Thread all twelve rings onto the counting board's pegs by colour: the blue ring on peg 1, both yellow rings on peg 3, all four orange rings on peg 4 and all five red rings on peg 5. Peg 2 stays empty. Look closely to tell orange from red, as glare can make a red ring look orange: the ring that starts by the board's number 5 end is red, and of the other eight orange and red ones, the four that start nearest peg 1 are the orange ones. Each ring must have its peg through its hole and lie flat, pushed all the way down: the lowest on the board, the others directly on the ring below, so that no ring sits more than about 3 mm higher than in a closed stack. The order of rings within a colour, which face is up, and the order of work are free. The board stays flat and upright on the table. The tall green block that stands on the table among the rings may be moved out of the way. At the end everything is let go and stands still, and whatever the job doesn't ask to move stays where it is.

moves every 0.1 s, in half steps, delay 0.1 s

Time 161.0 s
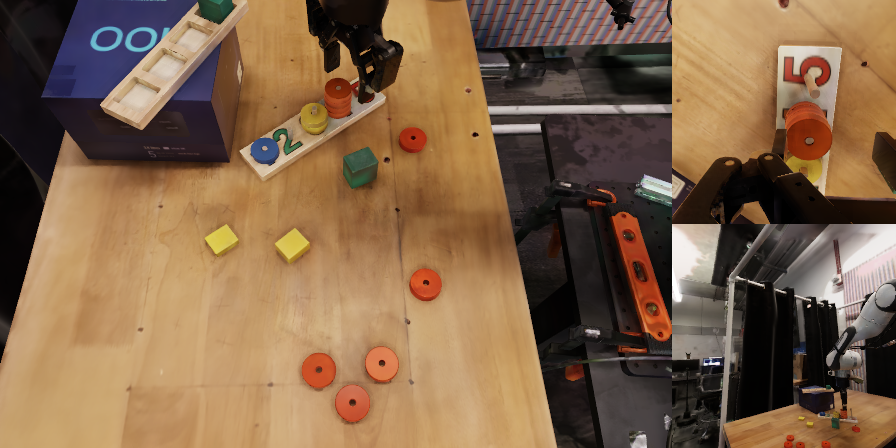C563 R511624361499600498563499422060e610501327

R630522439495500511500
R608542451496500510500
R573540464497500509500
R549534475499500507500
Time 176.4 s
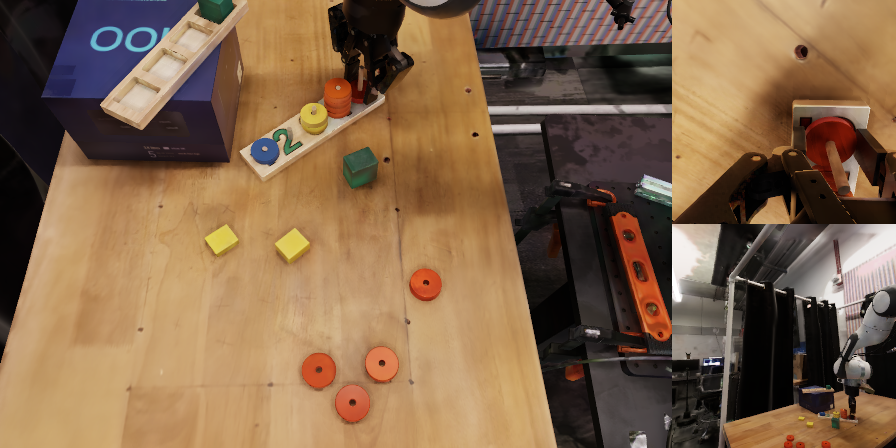C563 R513636370493600495562500422036e605504330

hold
R503500500499498499524
R501498499499498499524
R501496499499500499524
R497492500500500500518
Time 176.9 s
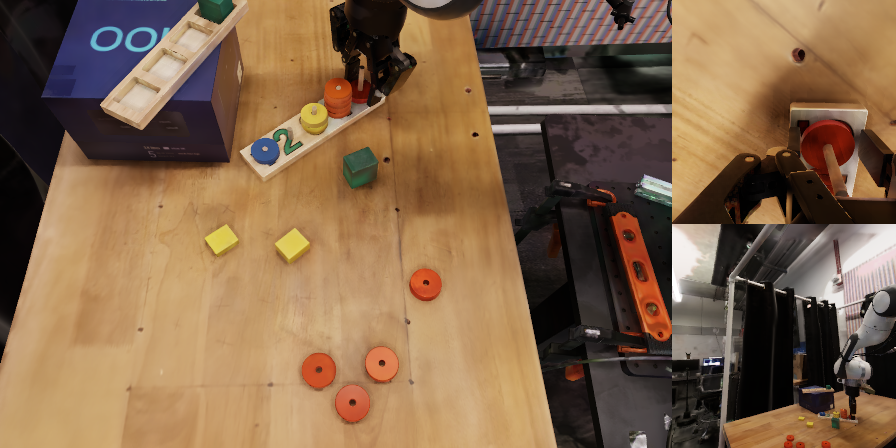C563 R514636370494600495563500422047e605504330

R490472502500500500508
R486452503
R489416497
R491386492
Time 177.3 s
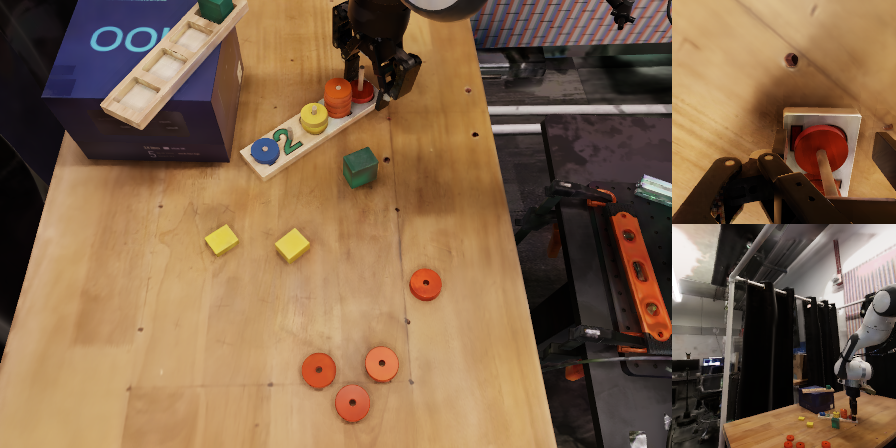C563 R515636369494600494563499422059e606503330

R498378462
R507382435506502497500
R519418399507502496500
R529452373508502494500
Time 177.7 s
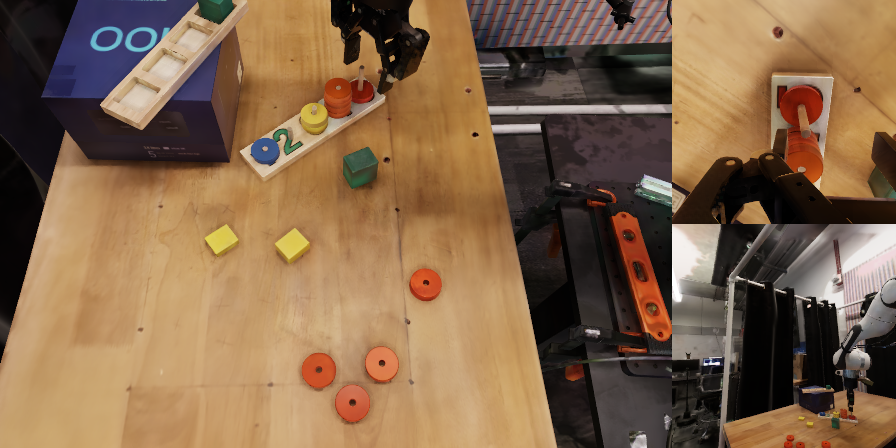C563 R515623363493600493564499423059e614499328

R538484362508502494500
R539502363508504494500
R535512370510504496500
R530516376510504498500
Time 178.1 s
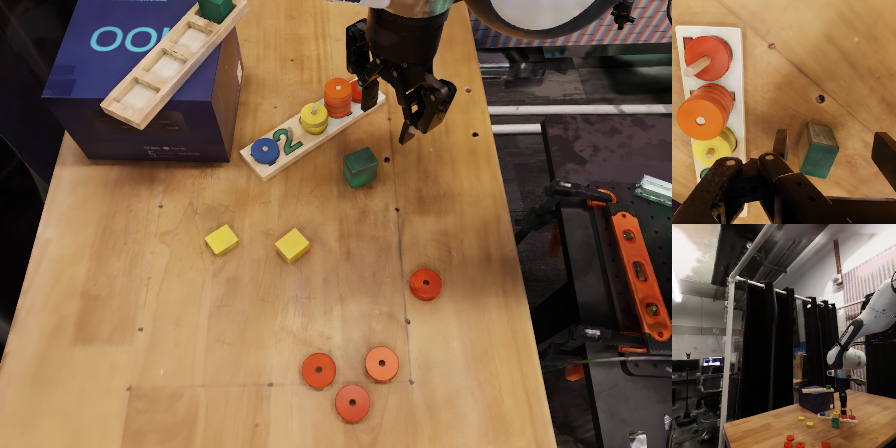C563 R520622341498600494564496423059e621497323

R525520378511504500500
R521520379510504501500
R520520381511504503500
R517518381510504504500
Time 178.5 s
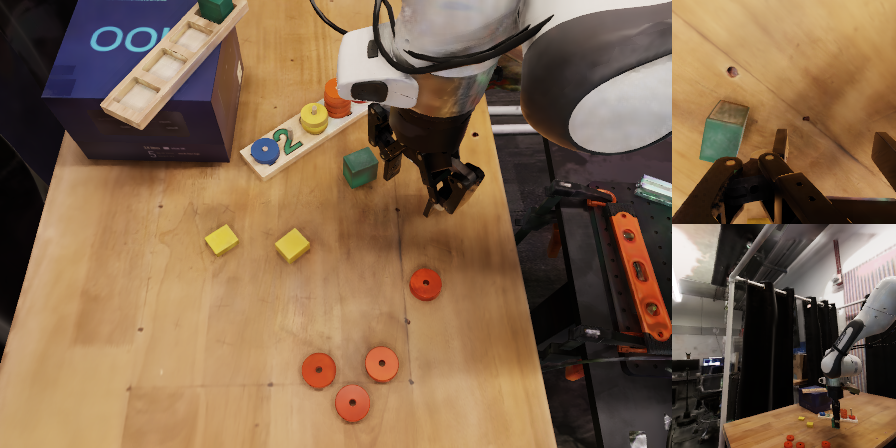C563 R527629321501600496564496424059e623496319

R512510395507504504500
R508504408507504504500
R498494435506504506500
R490490455506506506500
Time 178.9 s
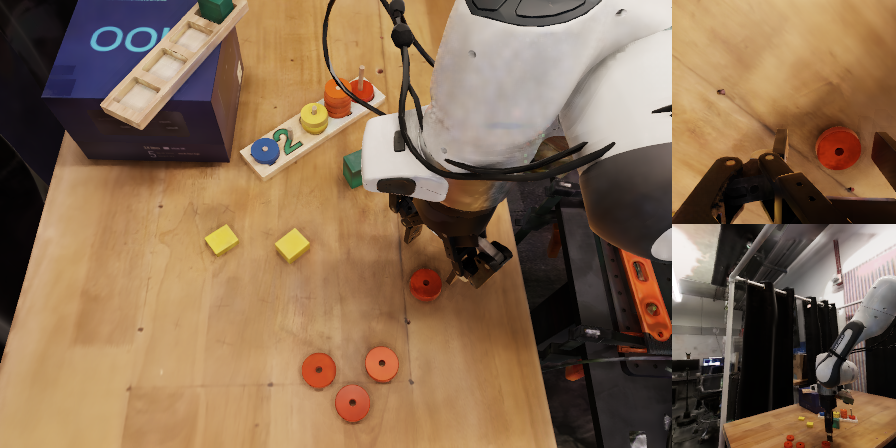C563 R532633304503600497564496424059e623496316

R484486476506506506500
R481484491506504506500
R477484498506504506500
R477484501506504506500
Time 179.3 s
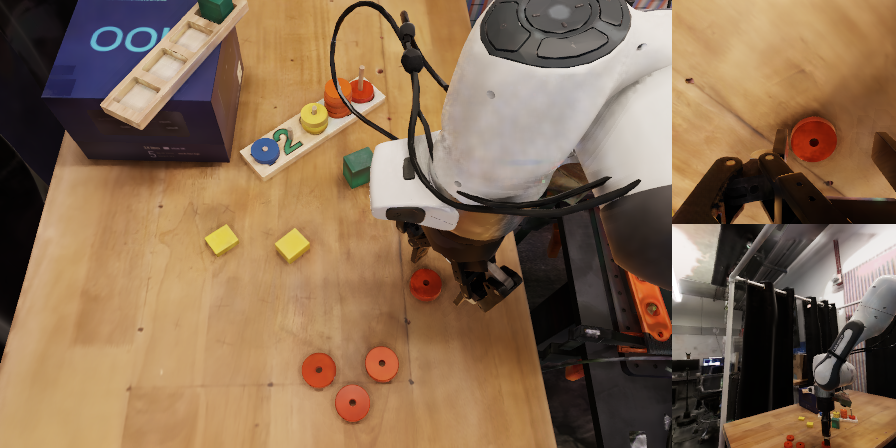C563 R533634299503600498564497423059e623496315

R477484501506504506500
R479484499504502507500
R480484498503502506500
R484486499
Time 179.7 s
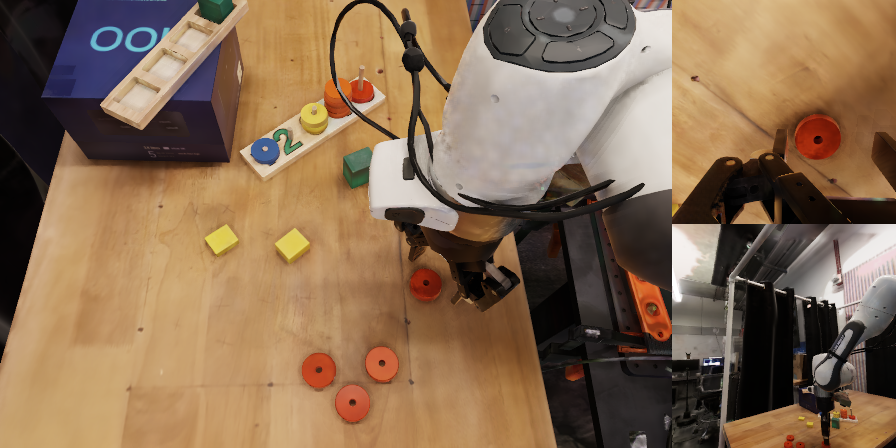C563 R532633299501600499563499423059e623496315

R489488500
R494494503
hold
hold
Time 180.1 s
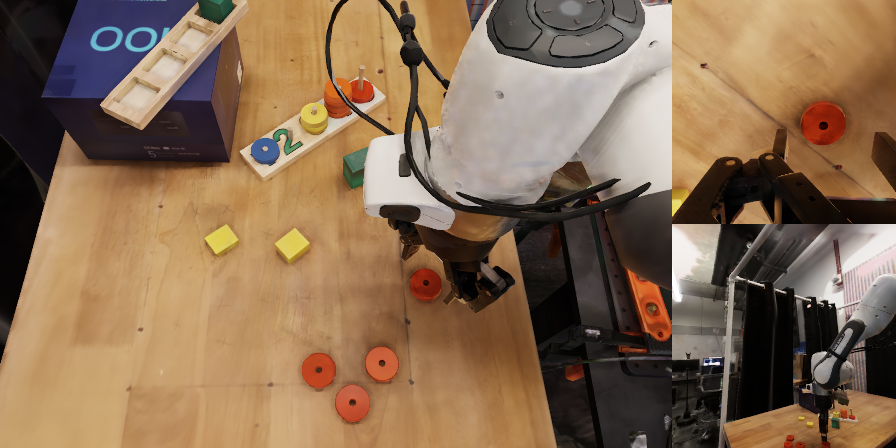C563 R530631299499600500563500422059e624496315

R503502500
R504502498
R504502498
R503502500
R504502501
R504502501
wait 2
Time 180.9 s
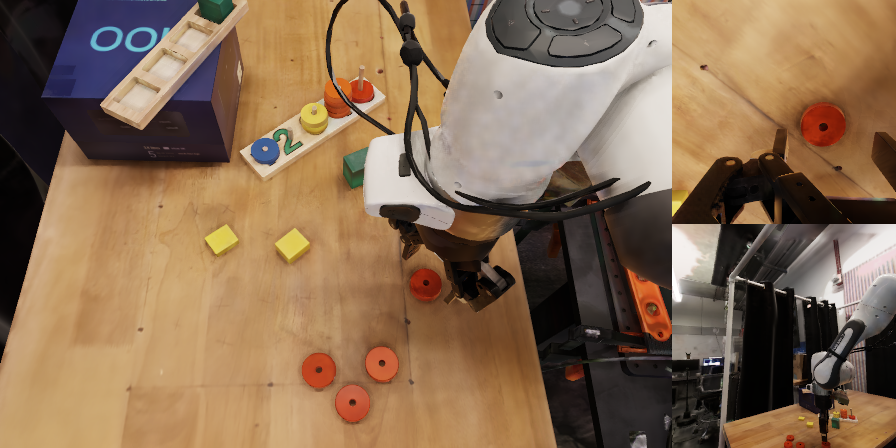C563 R530631299500600500563500422059e624496315

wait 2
R500508500
R499516501
R499526501
R499536501
R496540502
R494540500
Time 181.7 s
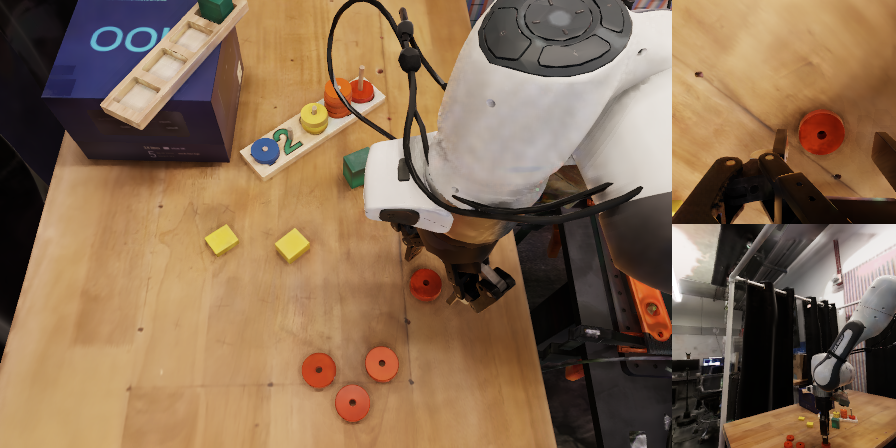C563 R531634300501600500563499422059e622496315

R492534500
R492526500
R492518500
R492512500
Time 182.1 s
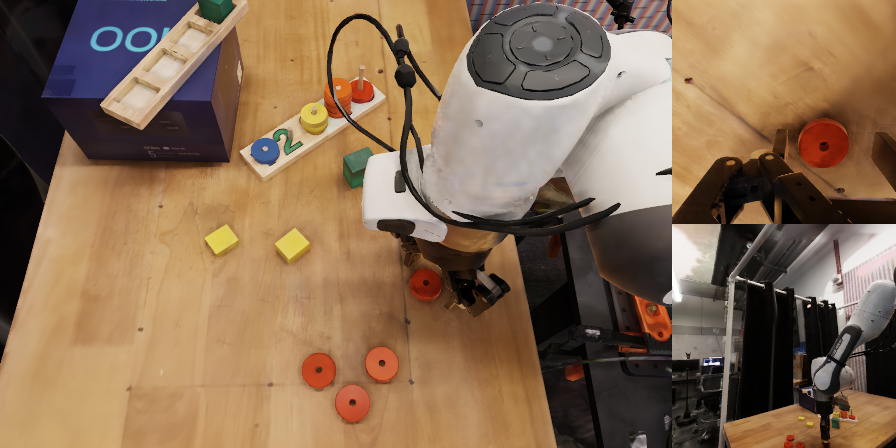C563 R531637300502600500563499422059e619497315

R492510500500500506493
R492508500500500506493
R494510500500500503488
R497508500500500503494
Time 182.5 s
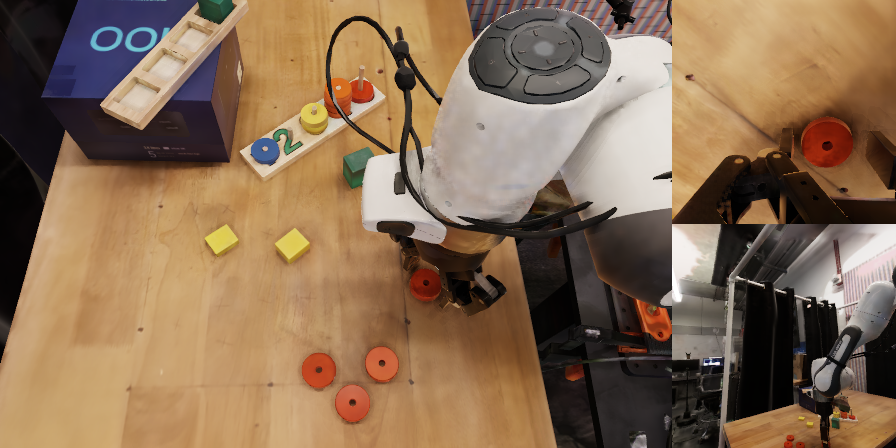C563 R531638300501600500563500422051e619497315

R497506500500502500490
R499502501500502500495
R499500501500502500460
R497498500500500500460
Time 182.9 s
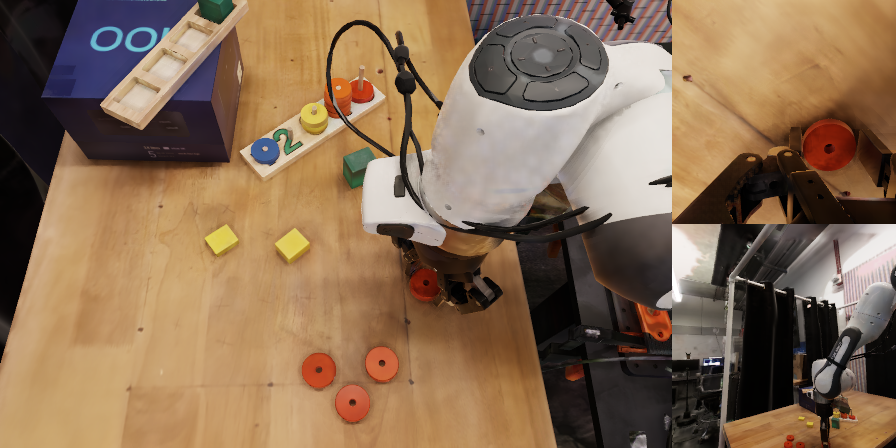C563 R530639300500600500563500422040e618497314

R499500499500500500460
R500500500500500500463
R499486504500500500463
R499470507500500500463
R491450538
R485432568
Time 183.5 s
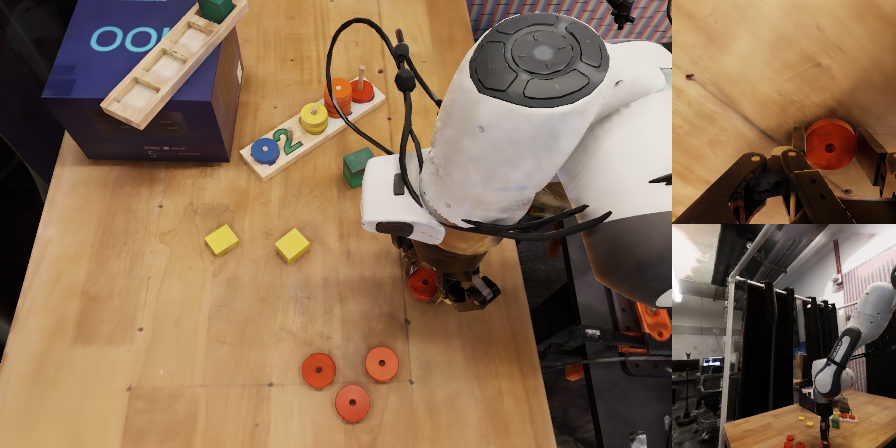C563 R530639300499600500563500422037e618497315

R480424605
R478422625
R476430635
R476438635498496496490
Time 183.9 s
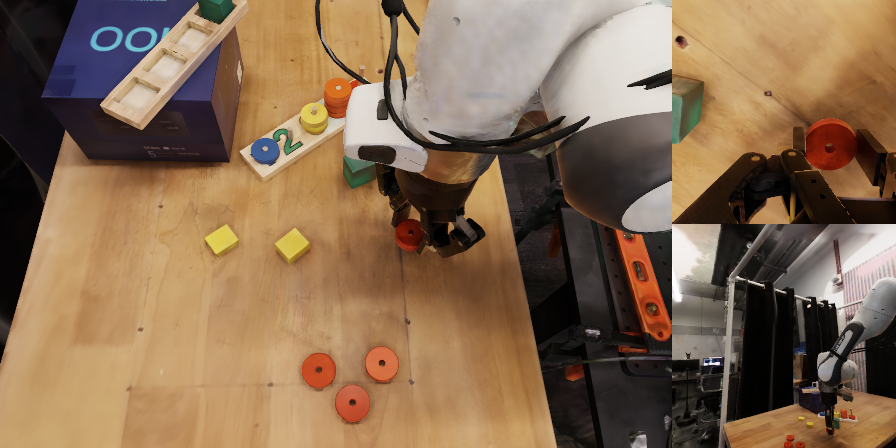C563 R525630315498600500561501421037e622496318

R476448632498496496490
R475454631498494496490
R473460629498494496490
R469468631498494493490
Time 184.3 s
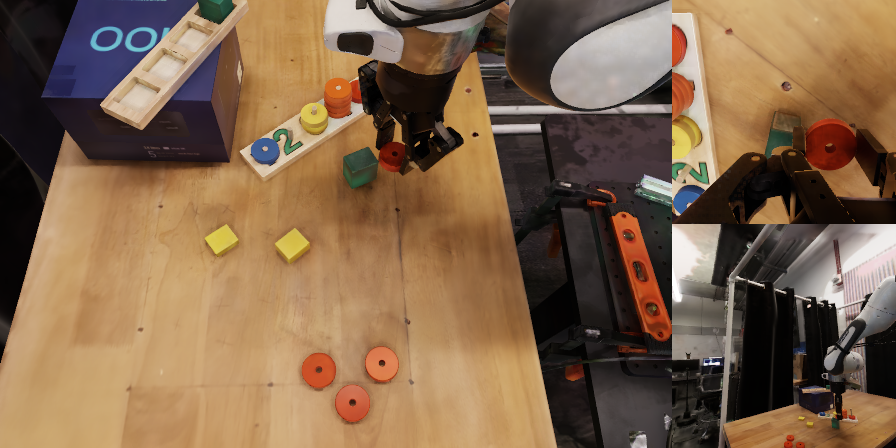C563 R521623337498600501560502420037e623496321

R466478628498494493490
R462486627497494494490
R463496611497494494490
R467502596494494494490
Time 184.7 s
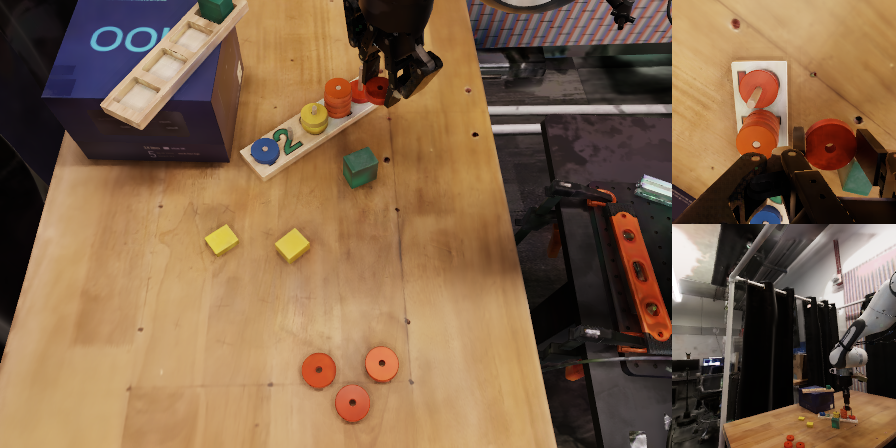C563 R518619358498600502560503420037e619497325

R470506566494494494490
R474506542493494496490
R481504515491494497490
R486500498490494496490
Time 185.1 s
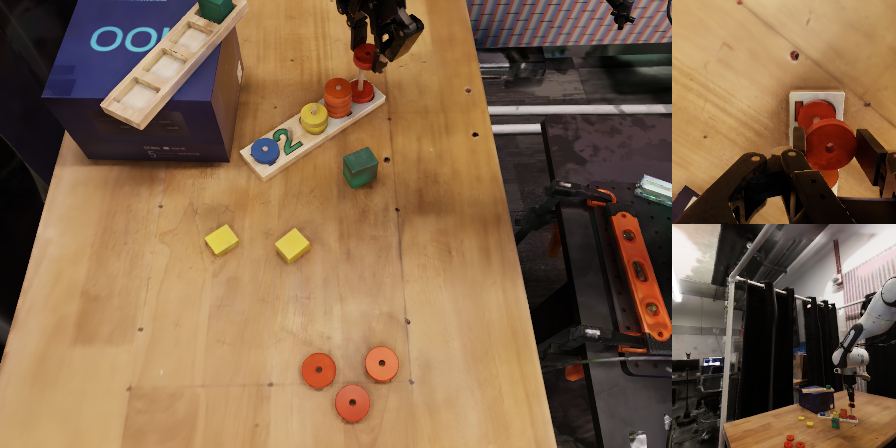C563 R515620371499600504560504420037e613500328

R490496488490496496490
R491494486490496499490
R493494485490496499490
R495494485490496499490
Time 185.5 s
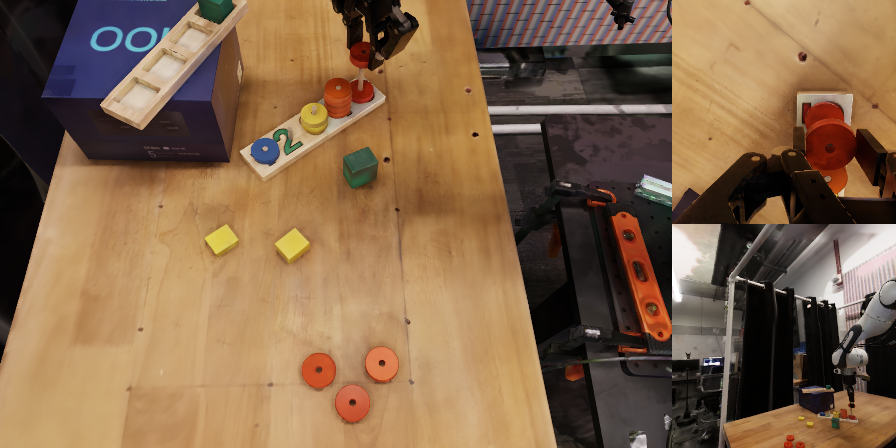C563 R514621372500600504561503421037e612500328

R495496487493496499490
R494498492
R497500494
hold
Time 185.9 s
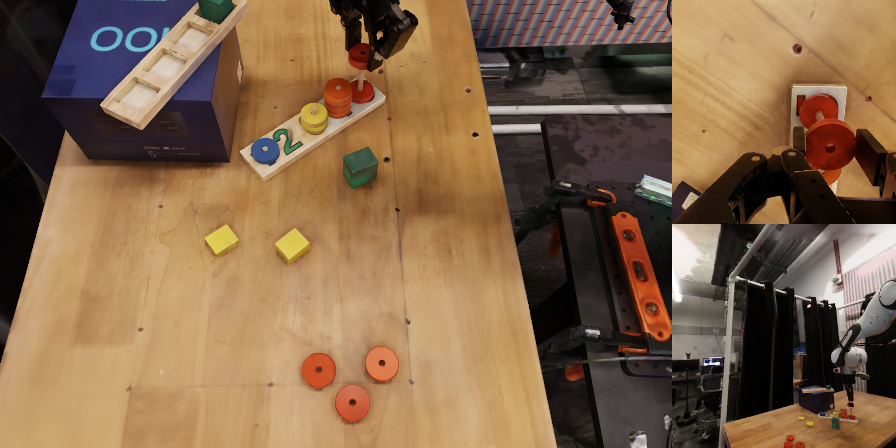C563 R513620370500600500562500422037e612500328

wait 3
R501502501
R504504501
R504506501
R506508503
R506510503
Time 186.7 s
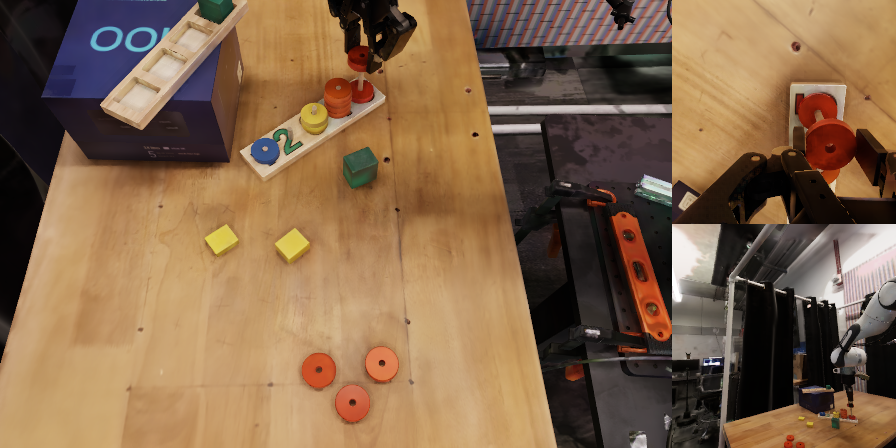C563 R513620370501600500562500422037e611501328

R503510503
R503510503
R503508503
R502506504
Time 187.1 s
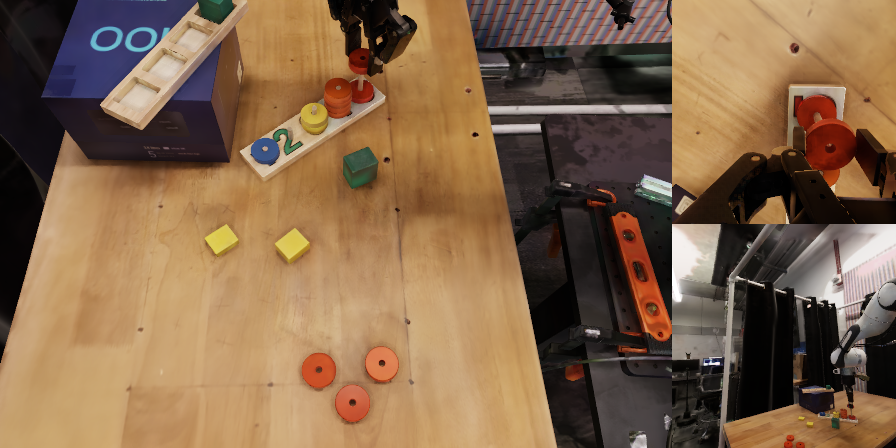C563 R514621370501600500562499422037e610501328

R502504504
R502504504
R502504504
R502504504
R500506503
R501506501
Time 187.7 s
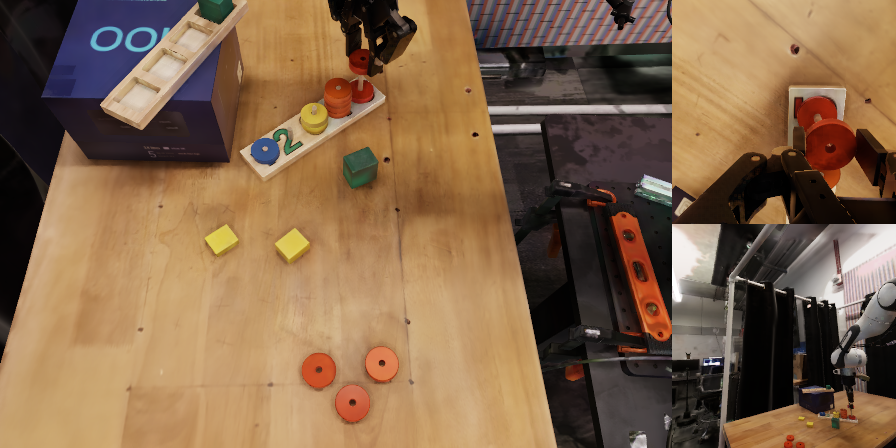C563 R514622370501600500562499422036e610501329

R501504501
R500504500
hold
hold
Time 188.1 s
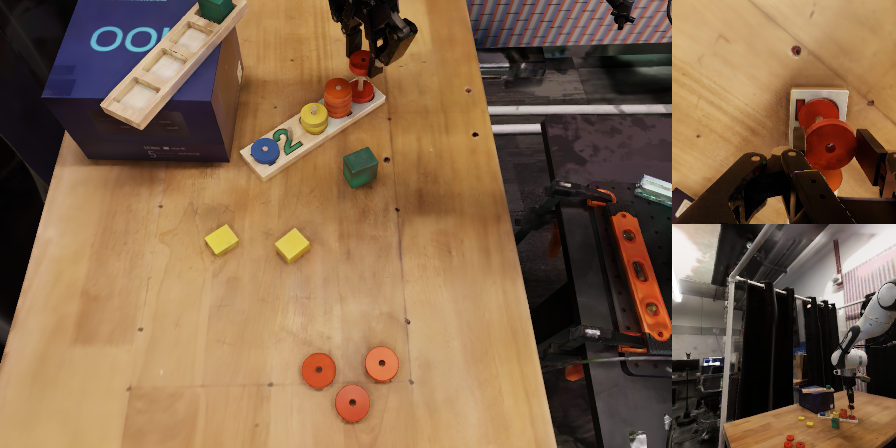C563 R514623370500600500562500422036e610501329

hold
R500500500
R500502500
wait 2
R500504500
R500508500
R500512500
R499514499
R500518500
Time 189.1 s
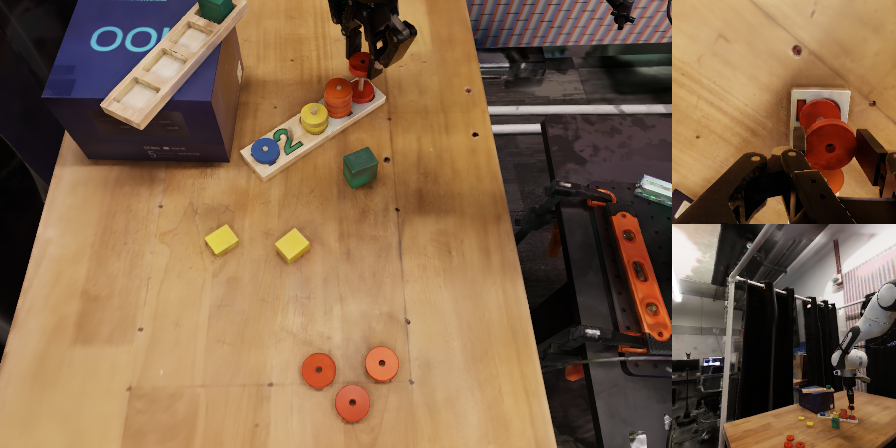C563 R514624370500600500562500422036e610501329

R497520500
R497516500
R497516500
R499516499
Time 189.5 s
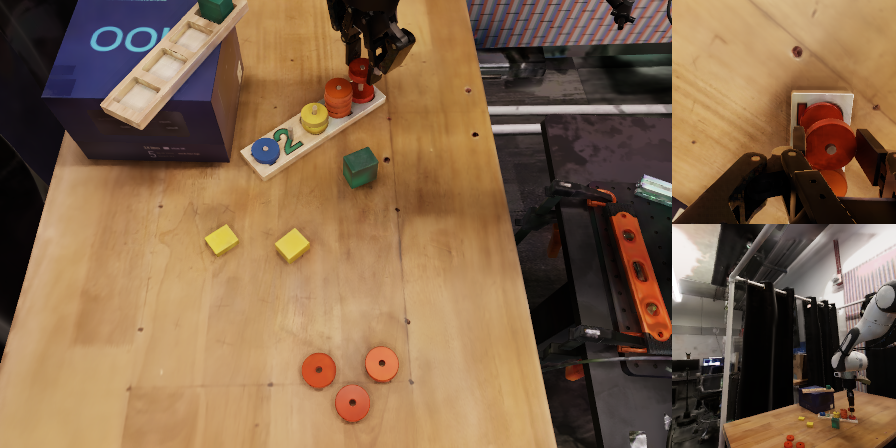C563 R514626370500600500562500422036e608502329

R499514499
R499516499
R499516499
R499514499
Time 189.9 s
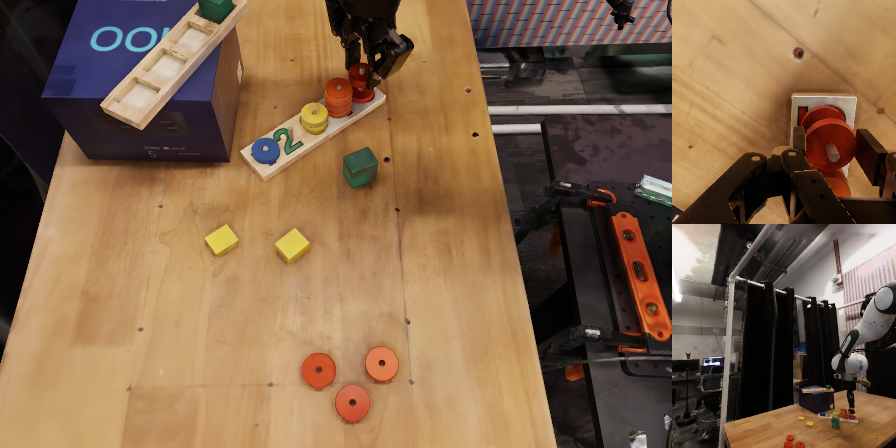C563 R514629370500600500562500422036e607503329

R499516499
R499518499
R499514499
R499514499
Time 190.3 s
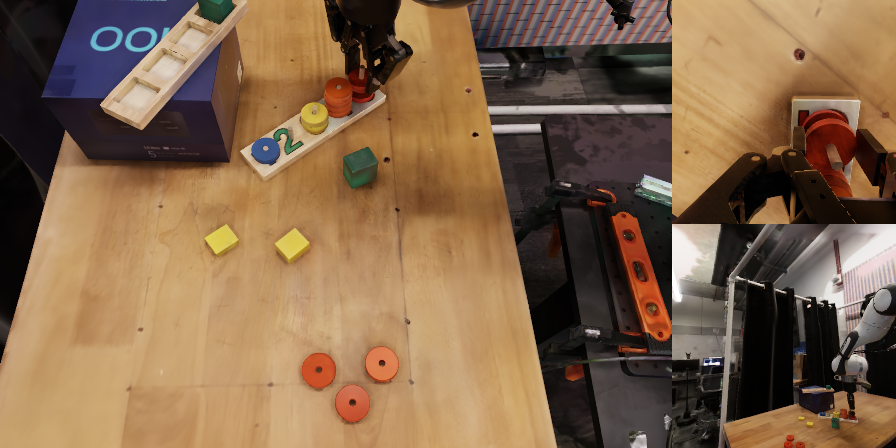C563 R514631370500600500562500422036e606503329

R499512499
R500510497
R500508497
R500506497
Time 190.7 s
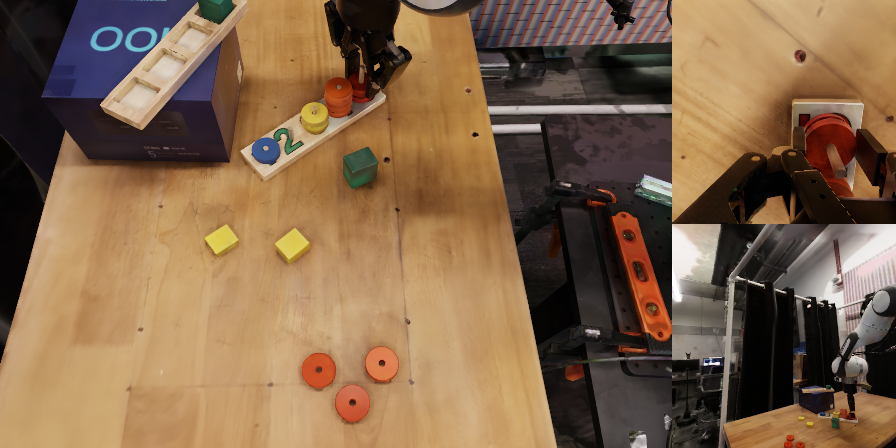C563 R514633370500600500562500422036e605504330

R500504497
R497502497
R497500497
hold
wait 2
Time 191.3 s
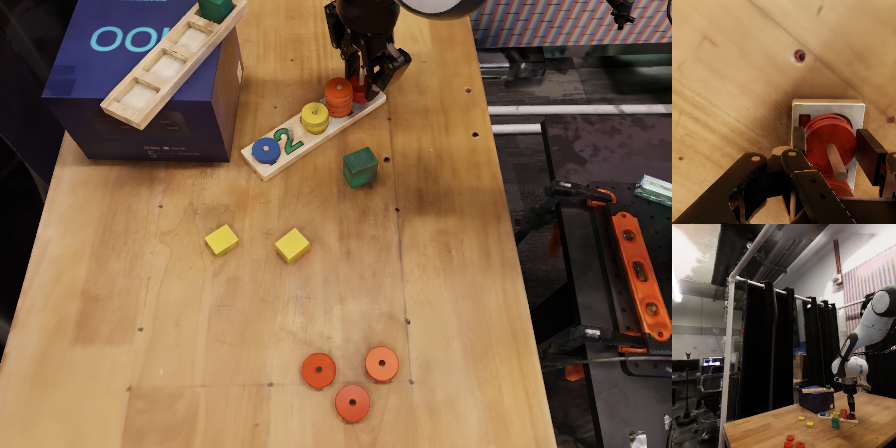C563 R514634370500600500562500422036e605504330

hold
R499498499500500500523
R500498500500500500523
R500496500500500500523
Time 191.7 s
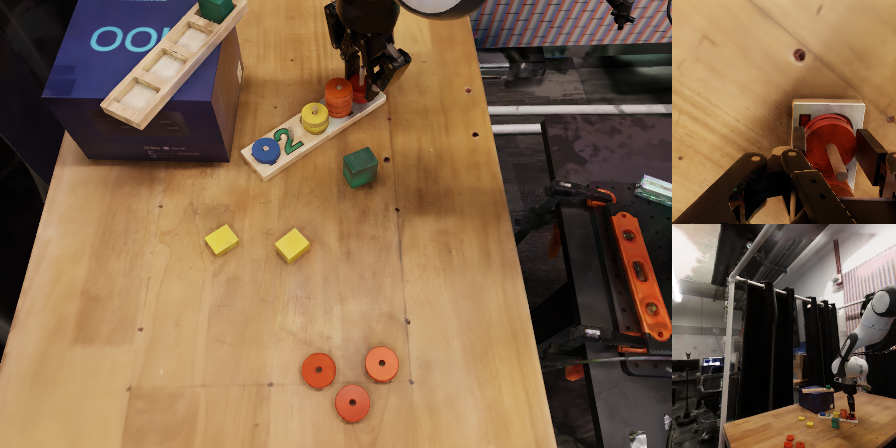C563 R513634370500600500562500422040e605504330

R500496500500500500517
R500478500500500500508
R500460500
R501428484
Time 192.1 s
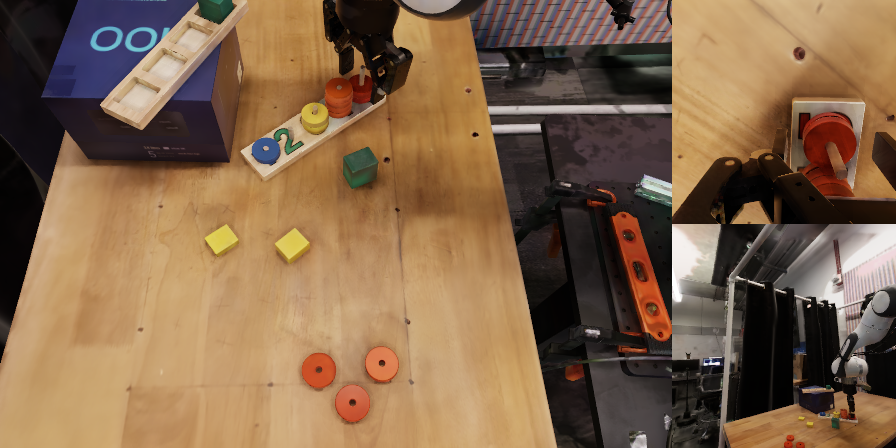C563 R513633370500600500562500422060e605504330

R506402464
R514400422
R517410386
R523440359
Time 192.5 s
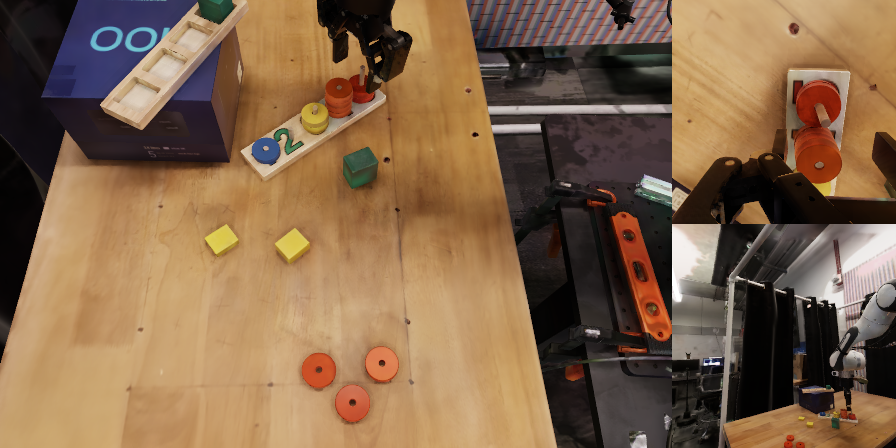C563 R511623364498600499563500422060e610501328

R532468348503502494500
R539494349504502493500
R540506356506504494500
R536514363507504496500
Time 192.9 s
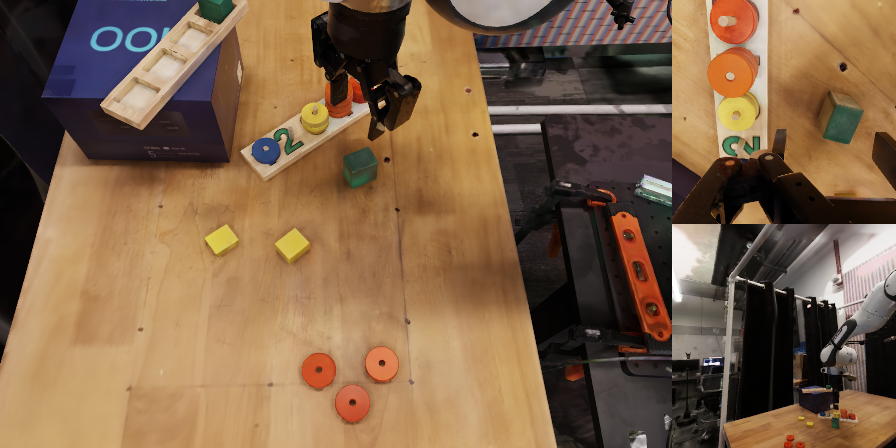C563 R511618340498600497564498423060e616498323

R528518366508504497500
R524522368508504500500
R521526368508504500500
R519530369508502500500
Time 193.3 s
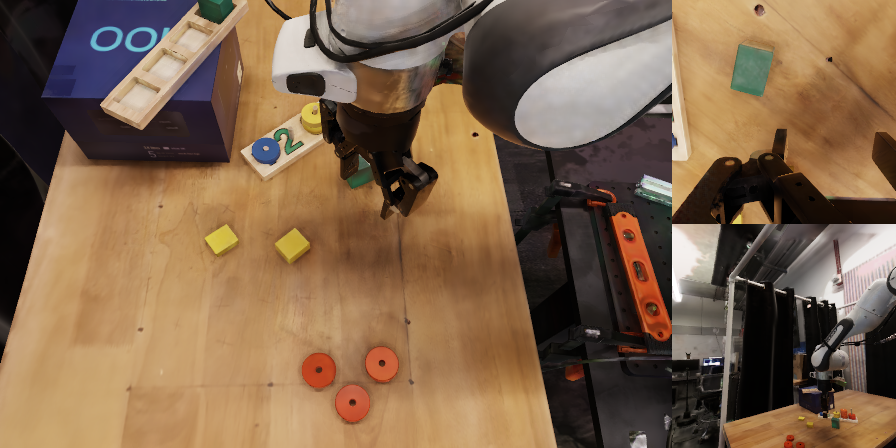C563 R513622317500600496563497423060e617498318

R515534371508502500500
R511538372508502500500
R508542375507504501500
R504538391507504501500
